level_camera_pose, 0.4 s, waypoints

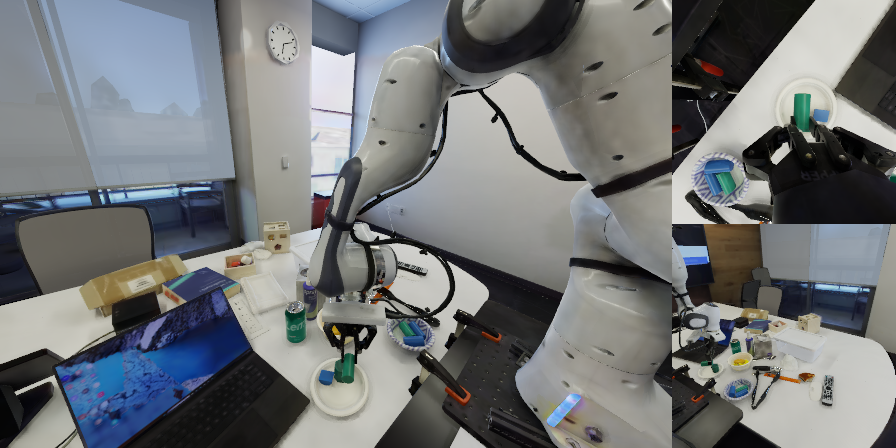R 51 522 441, 2 97 -23, -99 4 9, 29. Camera 612, 1 34 94, 100 -3 0
R513630360502597477401504509029

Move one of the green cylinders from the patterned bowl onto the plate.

R510632356503597475401506512001
